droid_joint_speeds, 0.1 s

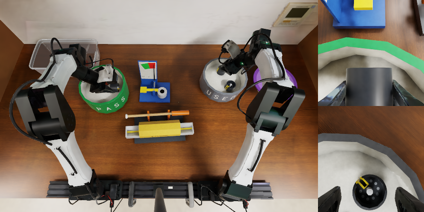R joints -14 137 120 -53 -25 -54, 550 -311 103, 41 34 -84, 70 -71 6, 58. L joints 9 125 102 -69 35 100, 423 216 106, 4 -58 -81, -100 0 -5, 43. Camera 43 1 785, 39 1 -92, 1 -100 0

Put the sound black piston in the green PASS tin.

[0.00, 0.00, 0.00, 0.00, 0.00, 0.00, 0.36, 0.00, 0.06, -0.03, 0.04, 0.01, 0.01, 0.65]
